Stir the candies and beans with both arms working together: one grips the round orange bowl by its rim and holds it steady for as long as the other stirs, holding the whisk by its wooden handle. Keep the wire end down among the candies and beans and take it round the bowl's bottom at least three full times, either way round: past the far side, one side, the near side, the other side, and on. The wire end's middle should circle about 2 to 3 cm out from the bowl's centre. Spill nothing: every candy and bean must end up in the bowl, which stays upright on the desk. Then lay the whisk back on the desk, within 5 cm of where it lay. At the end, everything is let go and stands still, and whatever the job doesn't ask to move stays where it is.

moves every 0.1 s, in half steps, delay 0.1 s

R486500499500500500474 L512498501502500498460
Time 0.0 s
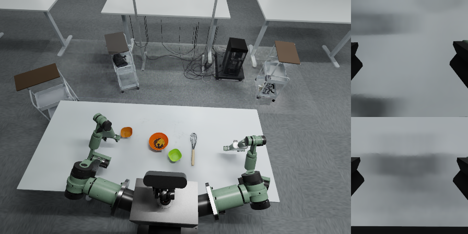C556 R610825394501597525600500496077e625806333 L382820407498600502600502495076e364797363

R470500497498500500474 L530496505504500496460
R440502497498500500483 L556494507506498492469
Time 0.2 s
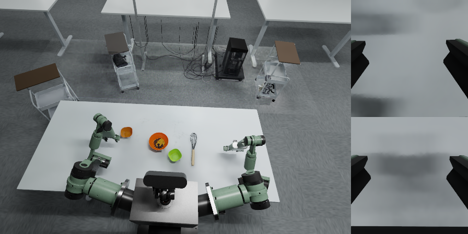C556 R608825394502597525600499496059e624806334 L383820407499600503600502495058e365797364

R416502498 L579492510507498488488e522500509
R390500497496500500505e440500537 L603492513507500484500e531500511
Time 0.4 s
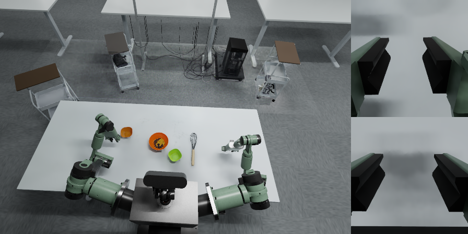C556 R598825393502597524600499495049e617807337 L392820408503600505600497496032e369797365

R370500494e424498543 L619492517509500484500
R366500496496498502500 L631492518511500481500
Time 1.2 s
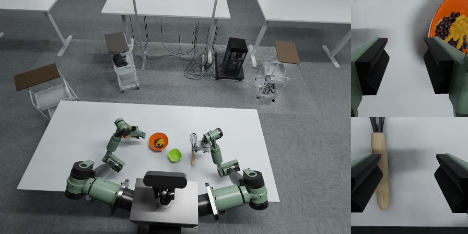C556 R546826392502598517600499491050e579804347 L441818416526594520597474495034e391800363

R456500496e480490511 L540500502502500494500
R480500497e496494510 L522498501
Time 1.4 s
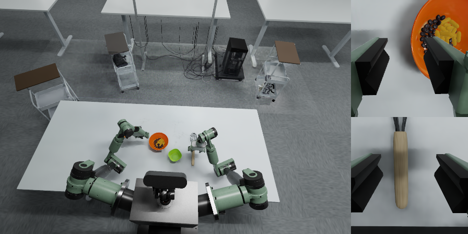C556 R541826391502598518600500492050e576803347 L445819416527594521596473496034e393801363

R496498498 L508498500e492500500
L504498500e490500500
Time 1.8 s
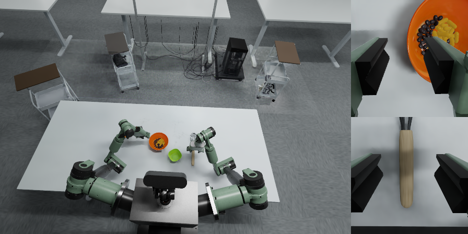C556 R540826391502598517600500492050e576803348 L446819416528594521596473495034e392801363

L504498500
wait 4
R498514500 L504512502494500500500
R496528502 L508524502490502500500
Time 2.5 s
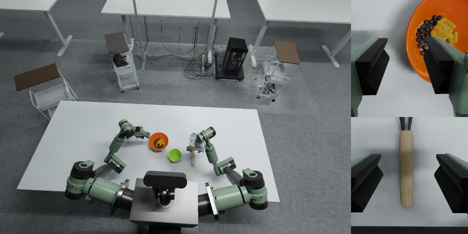C556 R540826391501598518600500492050e576803348 L446819416528594520596472496034e392801363

R496554504 L514546501480506501500
R496576508498502498500 L520564501472508499500
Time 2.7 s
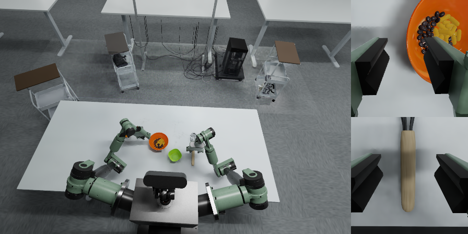C556 R539832392501598518600500493050e577805344 L448825416528595511596472496034e393800364

R500566506 L516552503484504499500e488496507
R500546504e525512487 L512538503e482502497
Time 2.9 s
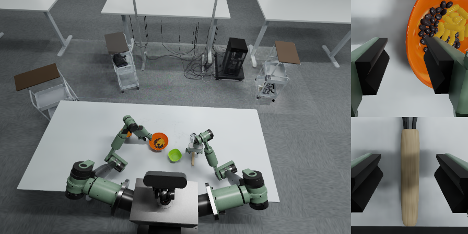C556 R539839393502599517600499492050e579807341 L450830416529596504596471496034e392800364

R500530502e524506497 L506526502
R502518504 L506518498
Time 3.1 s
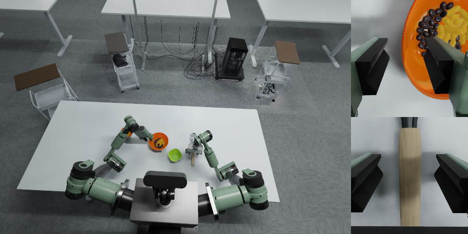C556 R539842394502599517600499492050e581808341 L451833417529596504596471496034e391800364

R500508502 L502508500
hold
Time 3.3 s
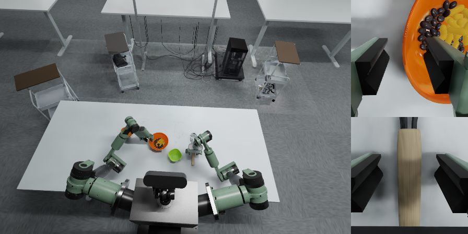C556 R539843394502599517600499492050e582808340 L451834417529596504596471496034e391800363

hold
hold
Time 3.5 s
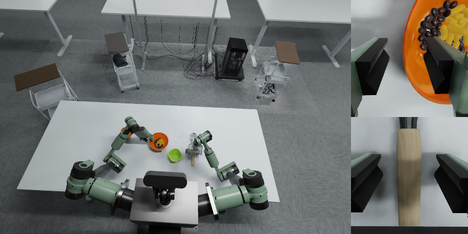C556 R539843394502599517600499492050e582808340 L451834417529596504596471496034e391800363

R500500500500500500460 L500500500500500500466
R500500500500500500460 L500500500500500500466
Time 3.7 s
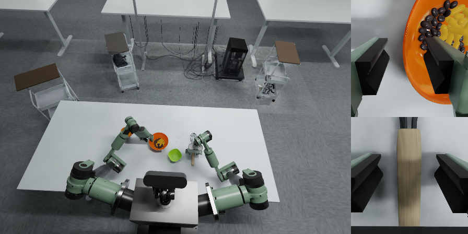C556 R539843394502599517600499492044e582808340 L451834417529596504596471496029e391800363

R500500500500500500461 L500500500500500500477
R500500500500500500480
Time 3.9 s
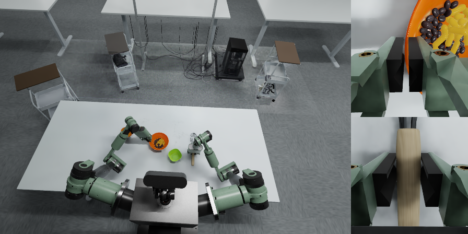C556 R539843394502599517600499492021e582808340 L451834416529596504596471496003e391800363

R500500500500500500480
R500500500500500500480
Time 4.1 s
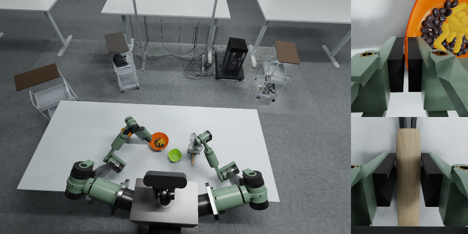C556 R539843394502599517600499492021e582808340 L451834416529596504596471496003e391800363

hold
hold
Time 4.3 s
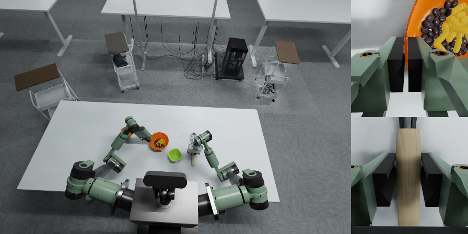C556 R539843394502599517600499492021e582808340 L451834416529596504596471496003e391800363

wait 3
R500488500
R500474500
R488448501500504506490
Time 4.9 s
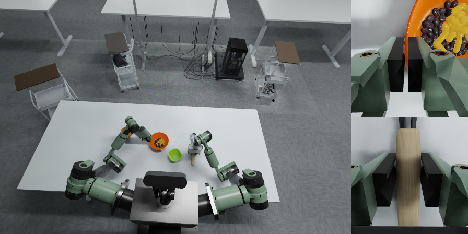C556 R539842394502599517600499492021e581807342 L451834416529596504596471496003e391800363

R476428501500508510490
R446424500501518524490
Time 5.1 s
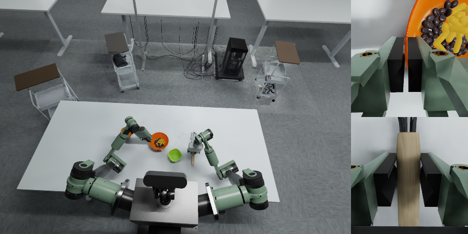C556 R537834394500599517599503488006e578806344 L451834416529596504596471496003e391800363

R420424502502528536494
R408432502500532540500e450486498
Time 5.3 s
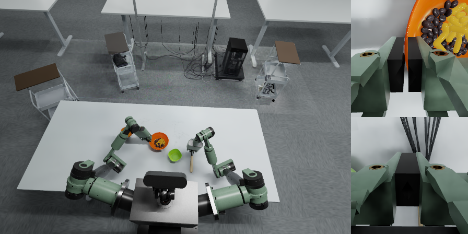C556 R531828394491598518597512480000e574804345 L451834416529596504596471496003e391800363

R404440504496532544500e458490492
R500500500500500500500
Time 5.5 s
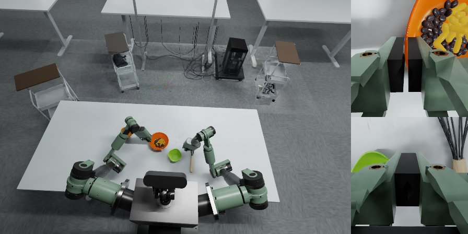C556 R518819394475595519588531465000e569803345 L451834416529596504596471496003e391800363

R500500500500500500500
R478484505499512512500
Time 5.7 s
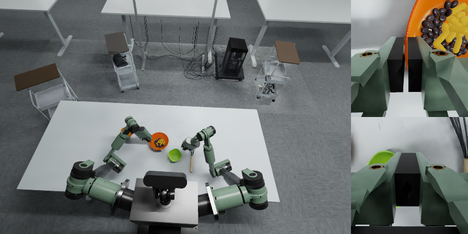C556 R520820394477595519590528467000e568802345 L451834416529596504596471496003e391800363

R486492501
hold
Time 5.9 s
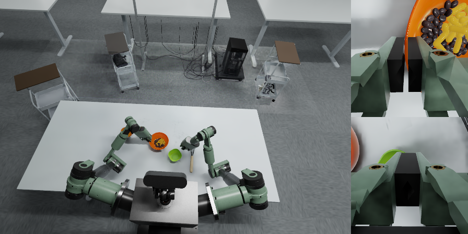C556 R517819394474594520588532465000e566802344 L451834416529596504596471496003e391800363

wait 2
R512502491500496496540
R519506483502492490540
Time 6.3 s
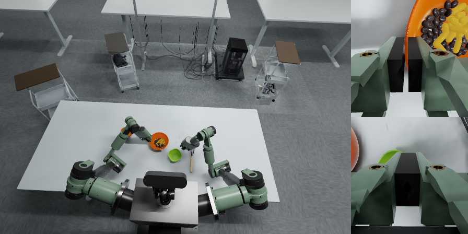C556 R518819394475595519589530465007e567802344 L451834416529596504596471496003e391800363

R538512464503484478540
R556516447503476470524e545500526
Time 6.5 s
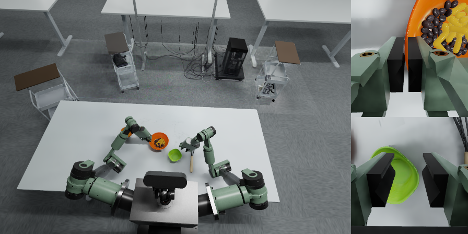C556 R522820390481596519593524471041e570803346 L451834416529596504596471496003e391800363

R562516445501474468510e549498530
R564516449501474468500
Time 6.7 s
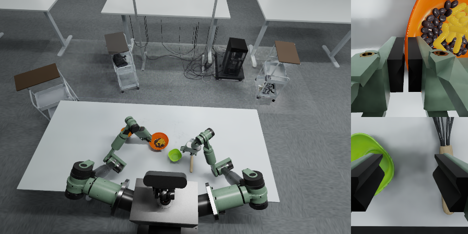C556 R529822384492598518597512480049e574803348 L451834416529596504596471496003e391800363

R544512462499482478500
R525506475499488486500
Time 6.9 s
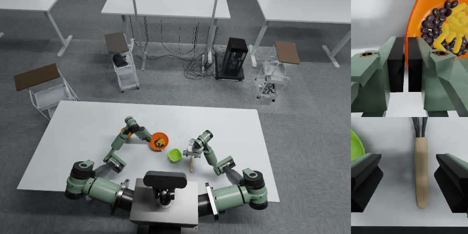C556 R533823380498599517599504486049e576803349 L451834416529596504596471496003e391800363

R514502491500494494500
Re508496508
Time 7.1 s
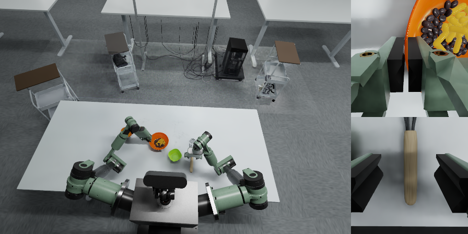C556 R536824378502599517600500491049e577802350 L451834416529596504596471496003e391800363

hold
hold
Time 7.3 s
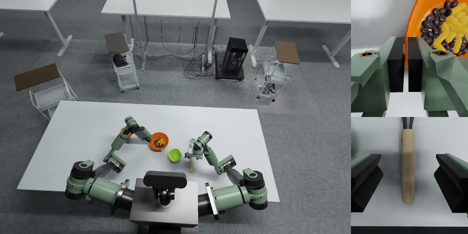C556 R536824378502599517600500491049e578802350 L451834416529596504596471496003e391800363

hold
hold
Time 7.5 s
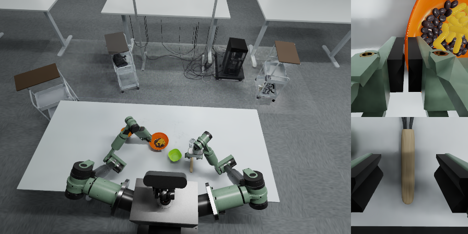C556 R536824378502599517600500491049e578802350 L451834416529596504596471496003e391800363

R498510500
R498520502
R500540504
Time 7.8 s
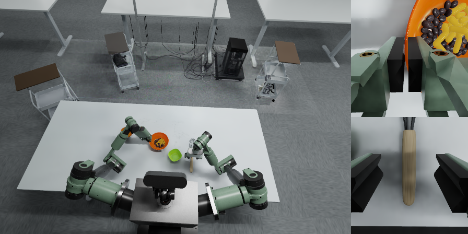C556 R535825378501599517600500491049e578803350 L451834416529596504596471496003e391800363

R500558506
R500564506
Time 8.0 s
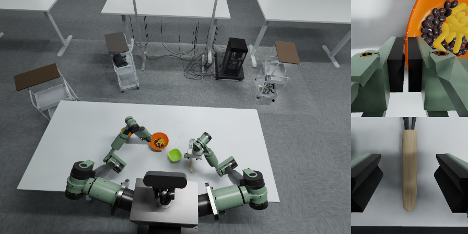C556 R535830379501599517600500491049e581805347 L451834416529596504596471496003e391800363

R500564508500502498500e535516478
R502546506e527510487
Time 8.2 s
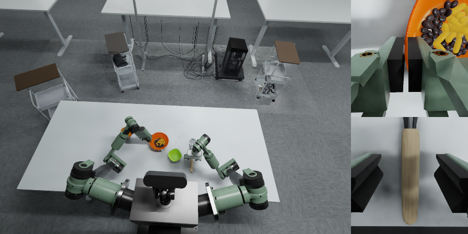C556 R535837380502598517600500490049e584807344 L451834416529596504596471496003e391800363

R502530504
R500520502
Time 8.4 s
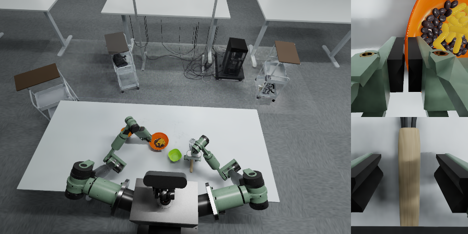C556 R535842380502598517599500490049e587808342 L451834416529596504596471496003e391800363

R502514502
R502506502
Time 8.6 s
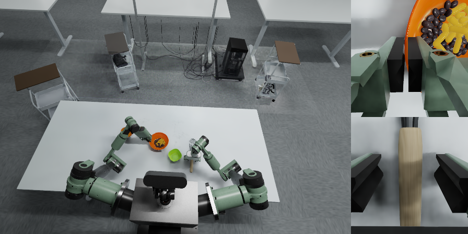C556 R535843381502599517599500490049e587809342 L451834416529596504596471496003e391800363

hold
hold
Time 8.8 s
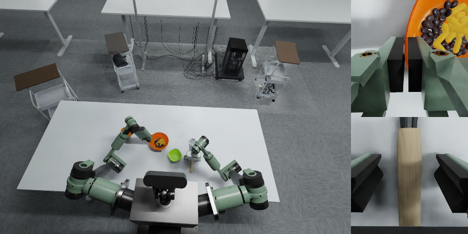C556 R535844381502599517599499490049e587809341 L451834416529596504596471496003e391800363

hold
R500500500500500500460
R500500500500500500460
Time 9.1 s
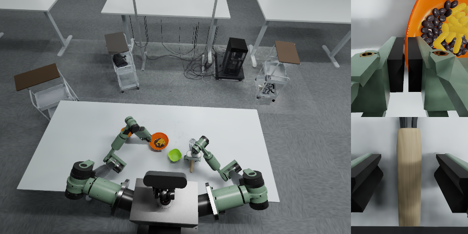C556 R535844381502599517599499490044e587809341 L451834416529596504596471496003e391800363

R500500500500500500461
R498500500500500500480
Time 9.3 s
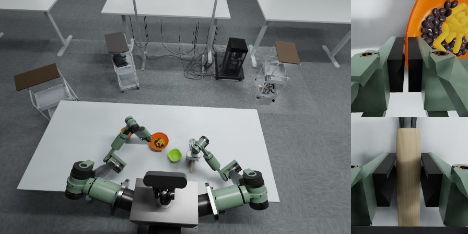C556 R535844381502599517599499490021e587809341 L451834416529596504596471496003e391800363

R500500500500500500480
R500500500500500500480
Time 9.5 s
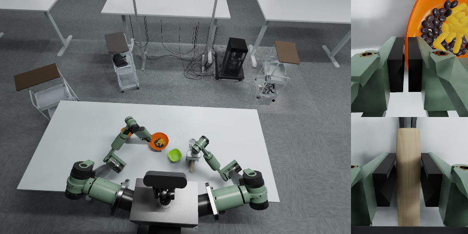C556 R535844381502599517599499490021e587809342 L451834416529596504596471496003e391800363

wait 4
R500488498
R500474500
R488450503502504506490
